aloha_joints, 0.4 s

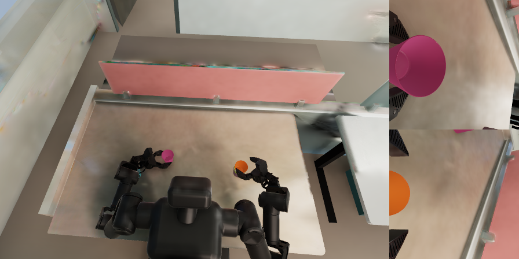R joints 30 -21 -35 -146 -8 52 61, 365 -290 167, 62 52 -59, 64 -77 0, 108. L joints 8 30 1 -106 1 22 -59, 422 172 26, 41 -71 -57, -86 -50 0, 70. Camera -98 -27 1341, 50 2 -87, 6 -100 1
[0.138, 0.526, 0.014, -1.851, 0.011, 0.386, -1.024, 0.65, 0.527, -0.373, -0.604, -2.552, -0.132, 0.915, 1.064, 1.00]

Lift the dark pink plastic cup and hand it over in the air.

[0.143, 0.541, 0.040, -1.961, 0.026, 0.492, -1.041, 0.60, 0.527, -0.373, -0.604, -2.552, -0.132, 0.915, 1.064, 1.00]
